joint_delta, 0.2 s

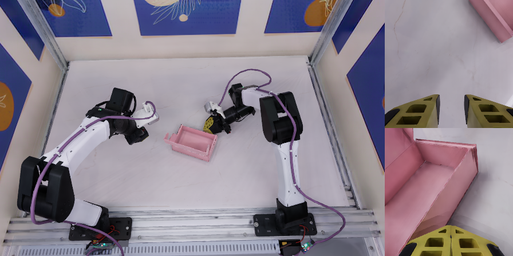R joints 14 137 93 -53 -63 -80, 366 -59 24, -27 85 -45, 95 17 -25, 0. L joints -17 83 58 -40 10 40, 313 176 117, 34 -29 -90, -83 -53 -14, 25. Camera -178 -5 964, 51 0 -86, -2 -100 -1

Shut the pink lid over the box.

L500495499529502499501
